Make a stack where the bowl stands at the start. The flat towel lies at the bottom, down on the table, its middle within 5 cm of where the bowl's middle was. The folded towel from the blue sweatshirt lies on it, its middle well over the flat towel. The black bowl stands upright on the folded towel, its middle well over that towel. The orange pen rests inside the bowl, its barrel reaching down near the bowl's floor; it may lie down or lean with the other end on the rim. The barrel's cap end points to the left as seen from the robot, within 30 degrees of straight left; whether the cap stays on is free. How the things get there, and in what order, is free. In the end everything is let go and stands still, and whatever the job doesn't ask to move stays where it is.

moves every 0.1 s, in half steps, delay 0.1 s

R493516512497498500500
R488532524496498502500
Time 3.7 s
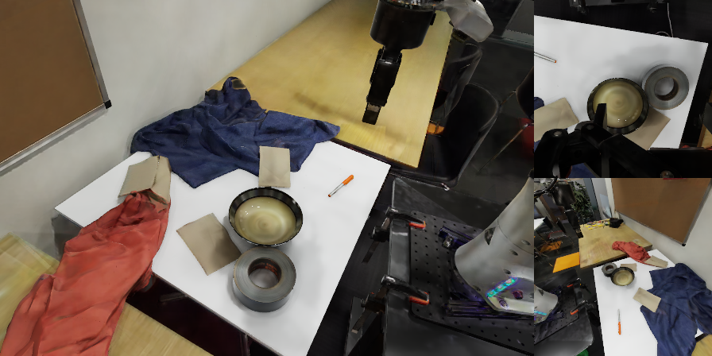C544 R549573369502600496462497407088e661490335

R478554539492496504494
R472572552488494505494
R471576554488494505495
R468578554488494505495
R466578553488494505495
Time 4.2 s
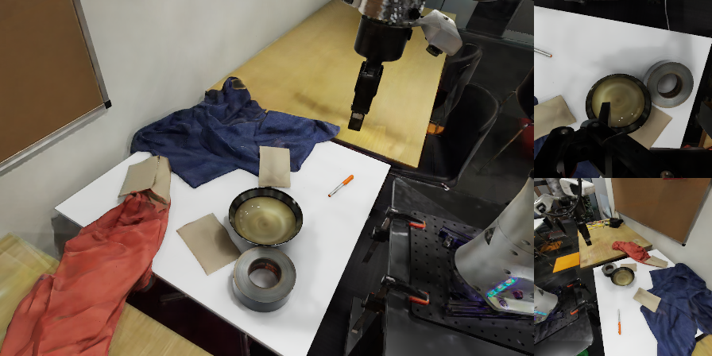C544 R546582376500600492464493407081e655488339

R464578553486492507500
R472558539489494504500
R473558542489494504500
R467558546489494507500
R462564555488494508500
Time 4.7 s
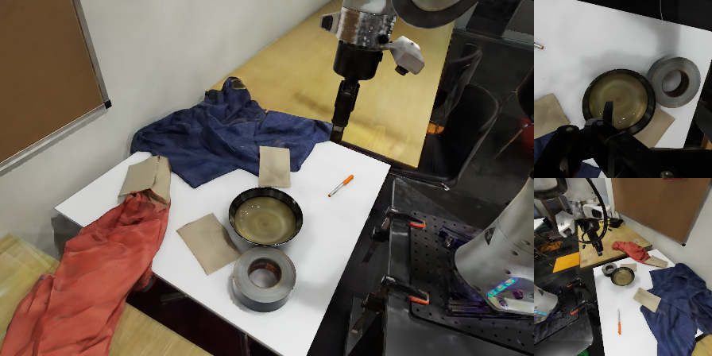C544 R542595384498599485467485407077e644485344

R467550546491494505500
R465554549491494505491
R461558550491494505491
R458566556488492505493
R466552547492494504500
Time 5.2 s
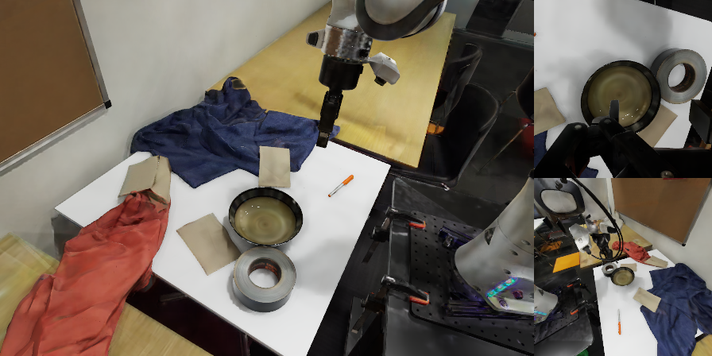C544 R538606391495598479470478407067e632485350

R463558550492494504496
R461562553491494505500
R457568558489492507495
R465554551493494505500
R464560556492494504495
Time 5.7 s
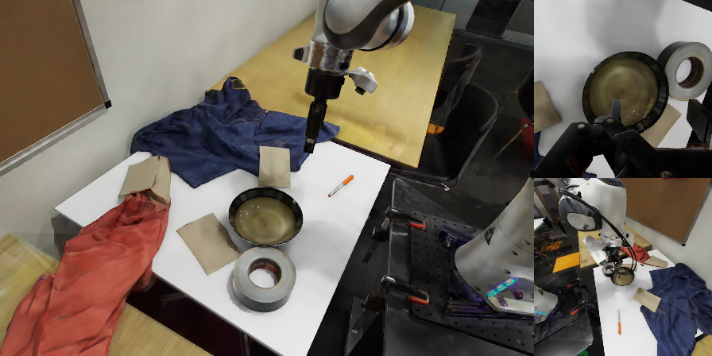C544 R534616398494596472474471408064e617488356

R463562557492494504495
R460570563491494505500
R469556553492494504500
R468560551489494504495
R466562550488492505495
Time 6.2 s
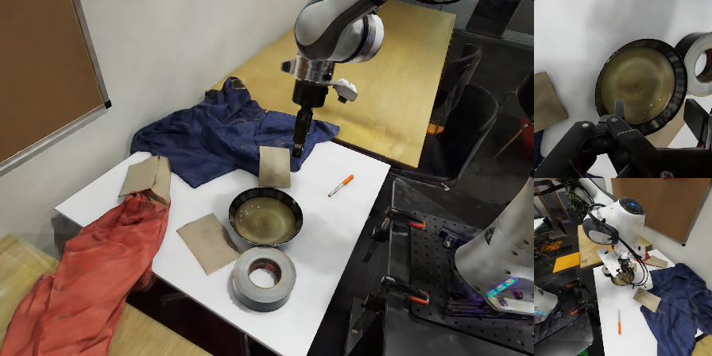C544 R529628407493594468476467409058e603494362

R461568553485492506500
R468554541488494505500
R465560539486492504494
R463566535483490504494
R458574538481490507495
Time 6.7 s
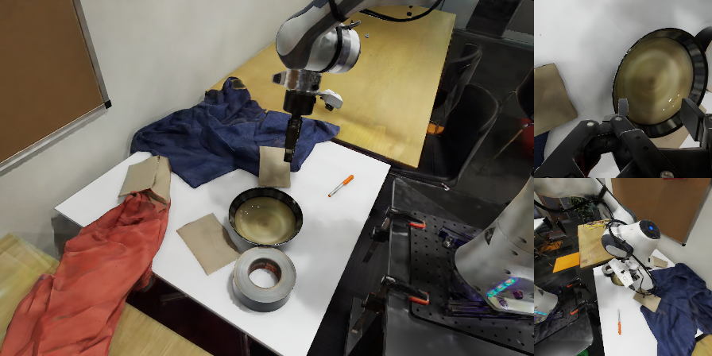C544 R526639415493592462480461410050e591503370

R465558533485492506500
R467562527485494506500
R467558517488494505500
R467554512488494505500
R471548510491496505500
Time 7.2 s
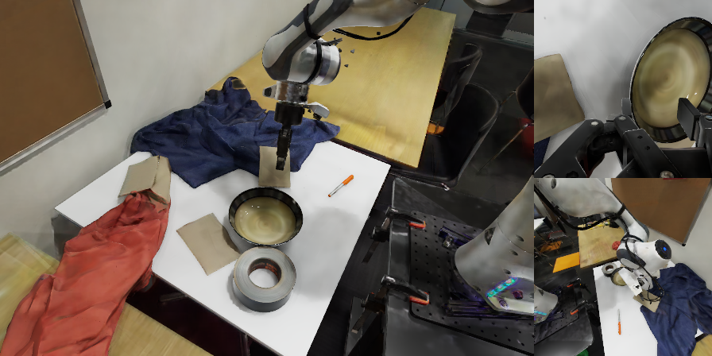C544 R522651419494589455483455412048e583513378

R474538509491496505500
R478530505492496506494
R480522502492496506494
R483516499492498506495
R485514496492498506500
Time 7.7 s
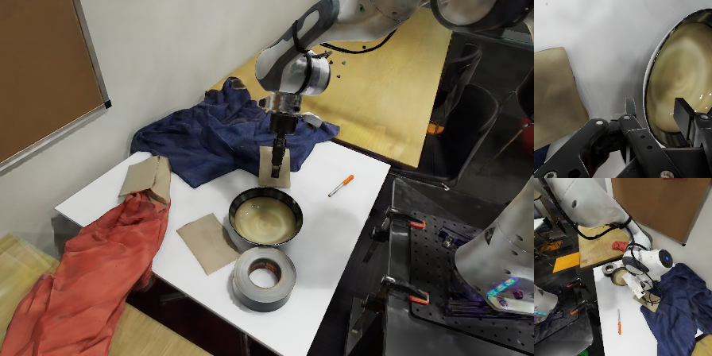C544 R520659419494588452485452413041e579520382

R485512496493498505500
R488512495493498505500
R487510497493498505500
R488506498493498505500
R489500501493498505500
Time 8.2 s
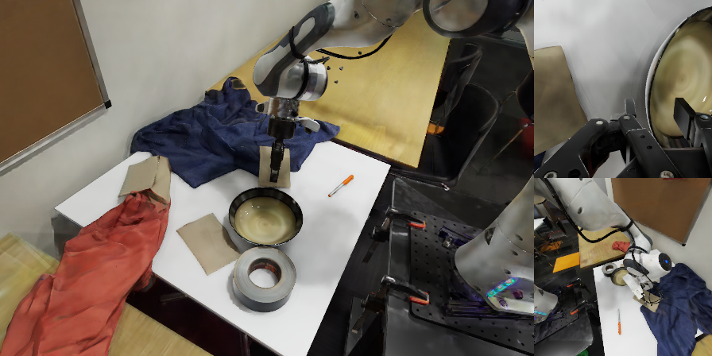C544 R519662418494587451486451414041e578522383

R489496501495500506500
R490494502495500506500
R492494501496500505500
R492494501496500505500
R492496501
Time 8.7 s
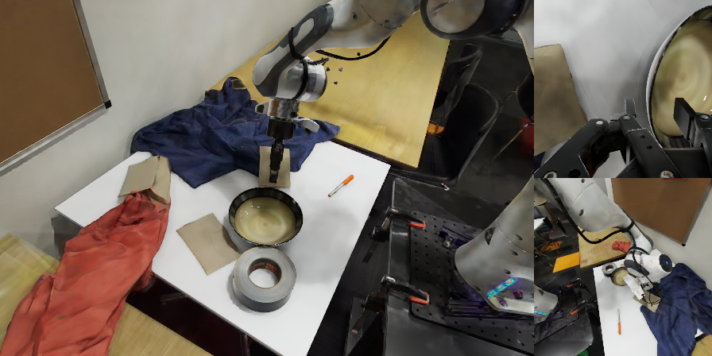C544 R519663418494586450486450415041e578523384

R494498501
hold
hold
hold
hold
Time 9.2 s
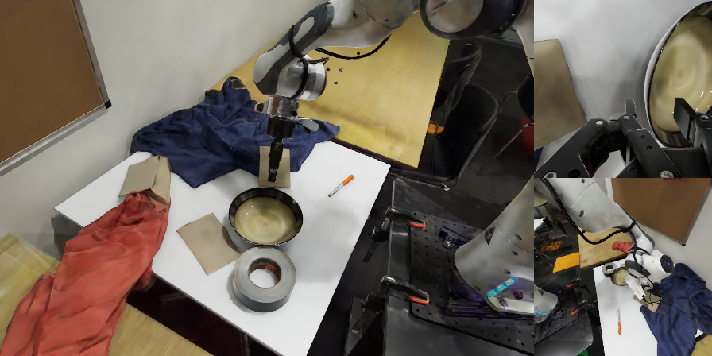C544 R518662418492586449487448415041e578524384

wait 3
R499514492
R497530485
R497544479
R498554477
R497550482
R496544486
R496534492
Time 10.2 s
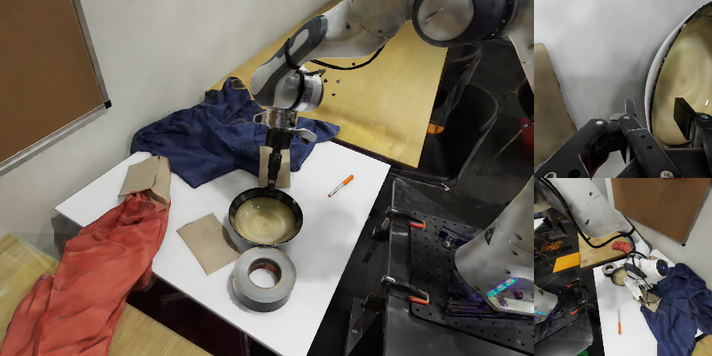C544 R517669414493584447487446417041e576527385

R497526495
R497520497
R496516499
R497514500
R497514500
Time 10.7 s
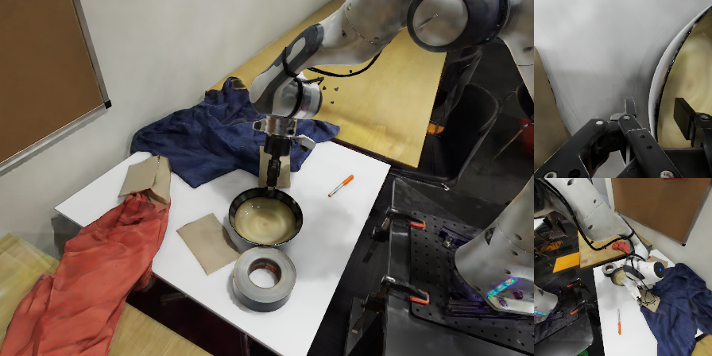C544 R517673412493584447487446417041e575529385

R497512503506500499460
R497510503506500499460
R499508504506500499461
R498508506507500501471
R498506506507500501481
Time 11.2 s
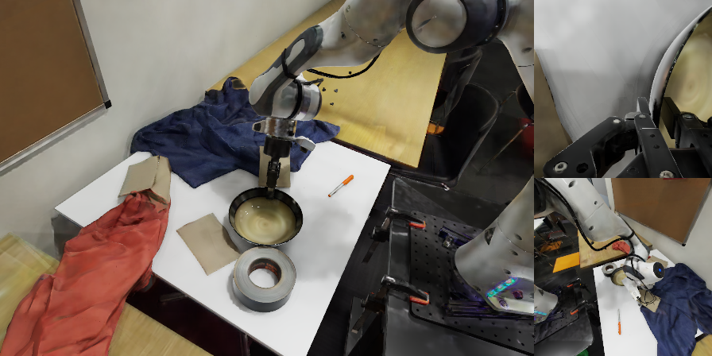C544 R517673411493584447487446417014e575530385

R499506504506500499491
R500504500
hold
hold
hold
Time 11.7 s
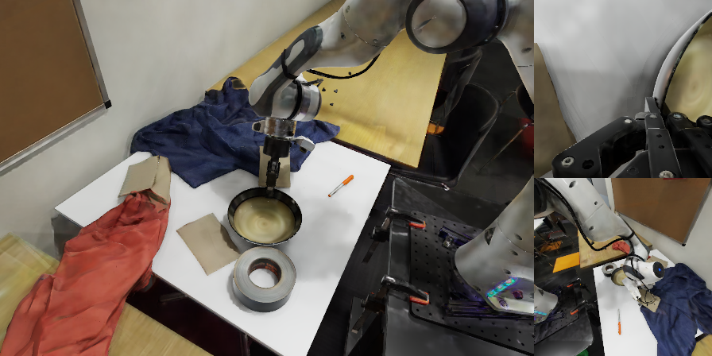C544 R516674412492585448487447416004e575530385

R503504500
R504502498
R506502499
R511482499
R514460499
R535424498
R555388499
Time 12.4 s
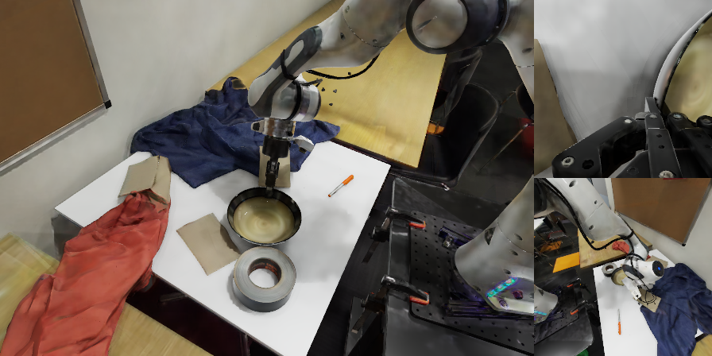C544 R516674412492586449488449415004e575528384

R578384497
R597394493
R611412486
R588436482493496502496
R589452483493496502496
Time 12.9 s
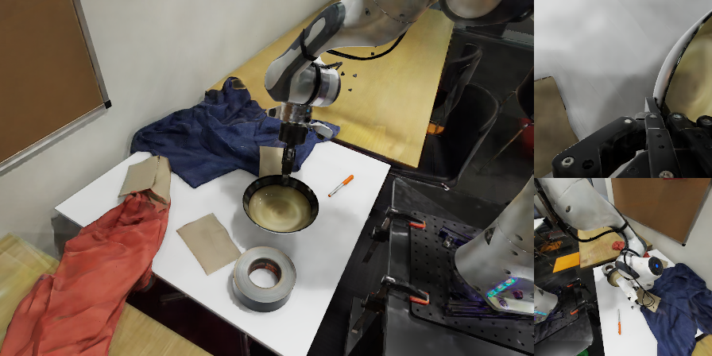C544 R528662414492587451485451414004e581517381

R592462486495496503496
R603466492
R582466493
R583464494
R586464494
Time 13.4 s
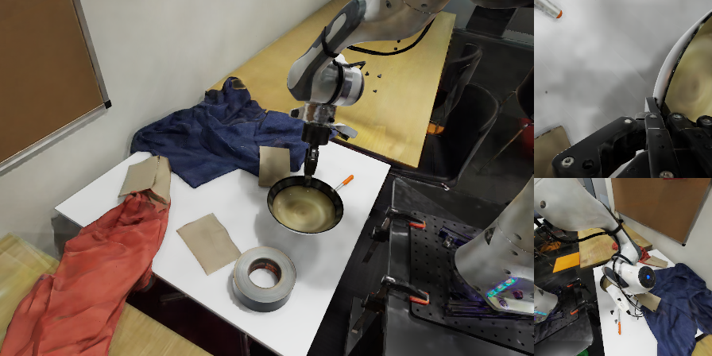C544 R543661413493586450486450415004e587512381

R596466494
R578466494
R573484493
R568500494
R565512494
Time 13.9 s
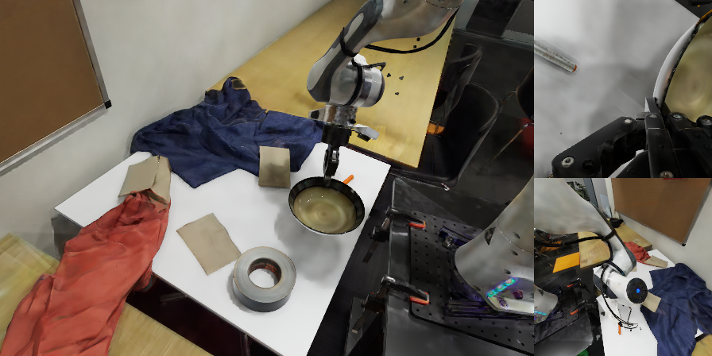C544 R557662413493586450486450415004e591509382

R549508494
R528514497
R510520498
R498524499
R493524499496500505496
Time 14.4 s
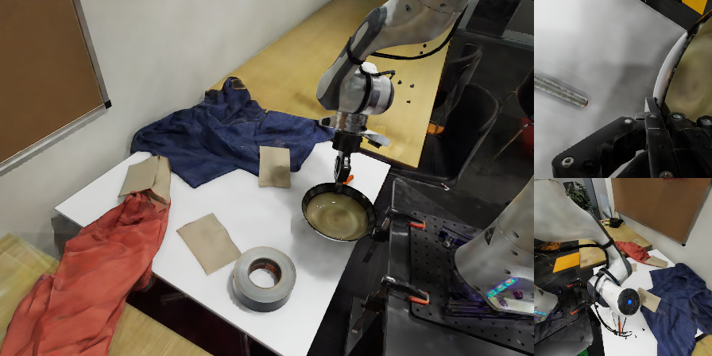C544 R566667412494587451486450414004e592510384

R490516499496500505496
R487512503495500506496
R485508506495500506496
R484506507494502508496
R485508508494502508496
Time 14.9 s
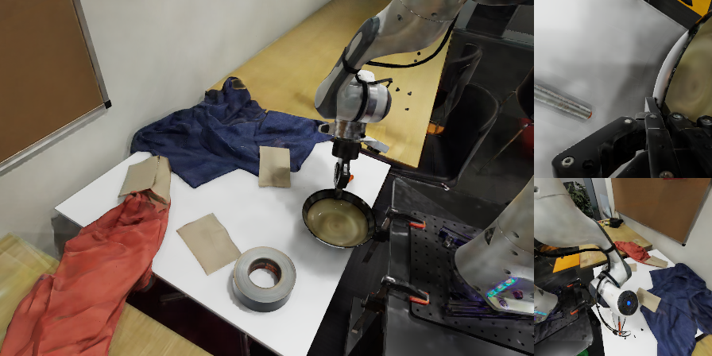C544 R566671411495587451486451414004e590512385

R486510507494502508496
R486506507495500506496
R485502506495500506496
R486498504495500506496
R486498504495502506496
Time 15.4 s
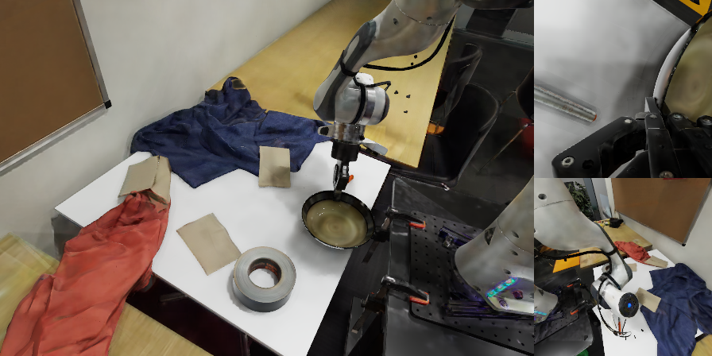C544 R566673412495587451486450414004e589514387

R486498504495502506496
R486498504495502506496
R489496504495502506496
R493496502
R496494499
R495494496
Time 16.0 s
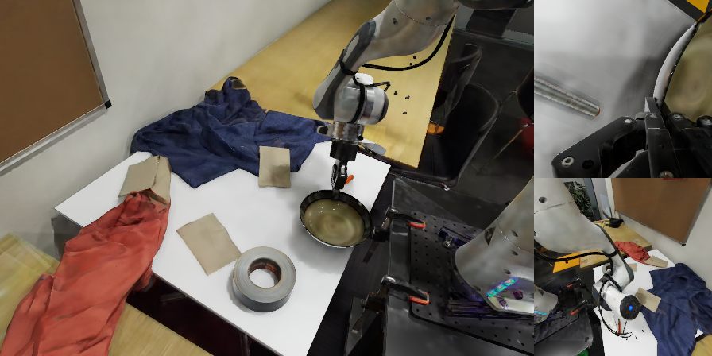C544 R565674413493586450487449415004e590515388

R497494495
R498494496
R501496496
R501496498
R501496498
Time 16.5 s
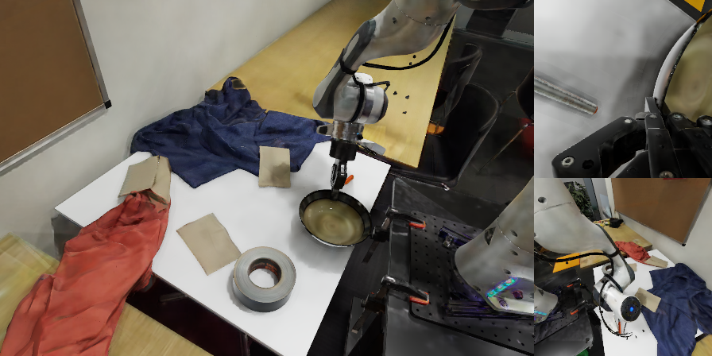C544 R564673412492585448487448416004e590515389

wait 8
R501496498501500498526
R501496498501500498526
R501498498501500498525
R504500498501500498515
R507504498501500498506
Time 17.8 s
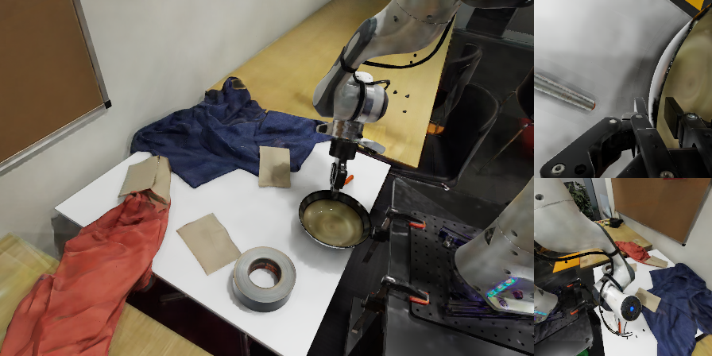C544 R564672412491585448488448416027e590515388

R506506499
R504506501
R502506504
R502504504
R502504504
R502504504
R500504503
R503488513
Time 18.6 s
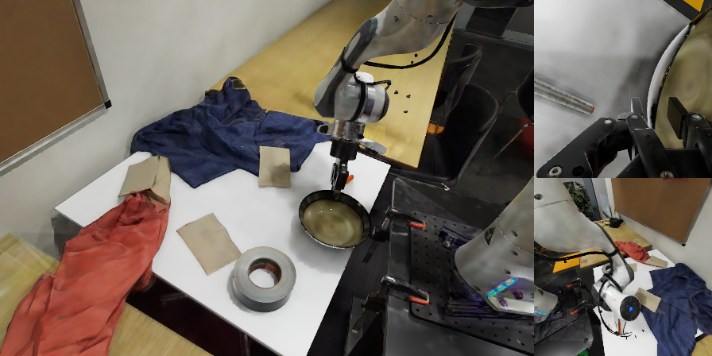C544 R565672412492585448487448416030e590514388

R502470523
R493436530503502500500
R482404534504506498500
R454404511504510498500
R435418485505512497500
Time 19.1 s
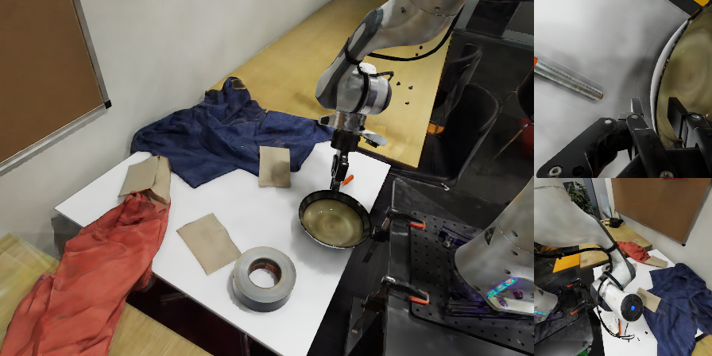C544 R563666417491587452485451414030e592511386

R433442465504510495500
R430466452508516494500
R426482454514524493500
R428490458515526494500
R425492459515528494500
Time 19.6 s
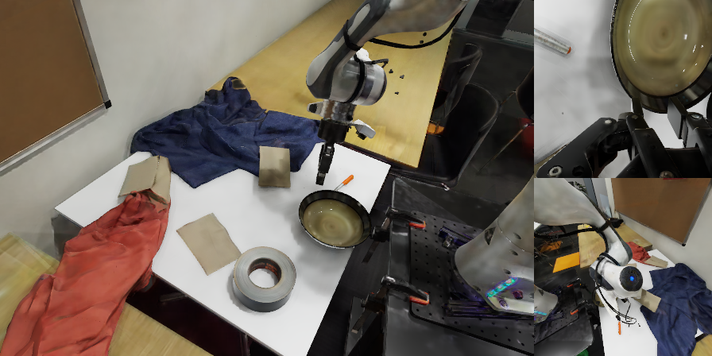C544 R549657413489590459476457413030e593504377

R420492459514528496500
R417492462514526496500
R413492461512526495500
R411494460512526495500
R410496461512526495500
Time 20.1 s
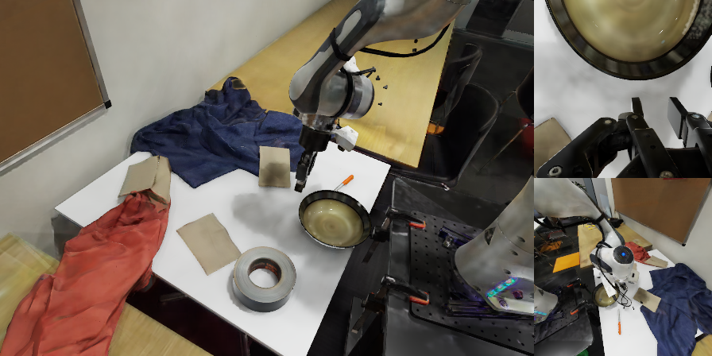C544 R534657405487594470462467414030e590503369

R406496463512526495500
R404498465511526493500
R405502467511526493500
R405512470512524489500
R406520476513524487500
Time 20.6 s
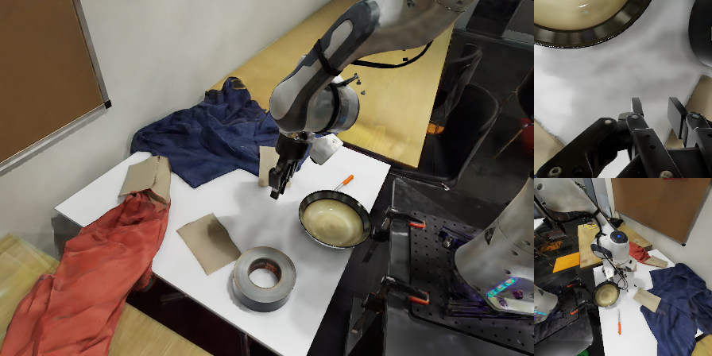C544 R518655396486597480447475419030e585504361

R407528480514524486500
R409540481514526486500
R410552483516528484500
R413558485516528484500
R421568492516526484500
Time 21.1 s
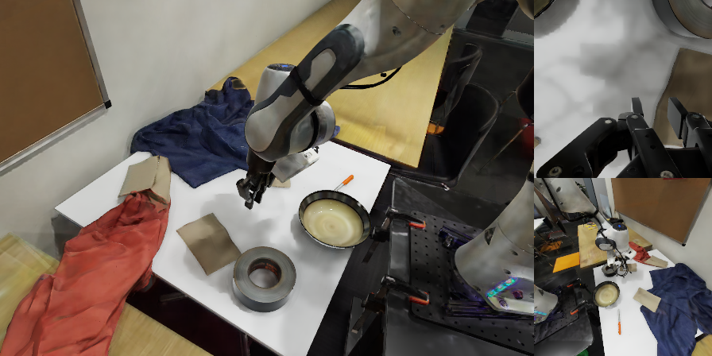C544 R502657389490599489434485427030e577509353

R433572496514522486500
R446570502510518488500
R456562505507514488500
R465552507506512489500
R472544508506510489500
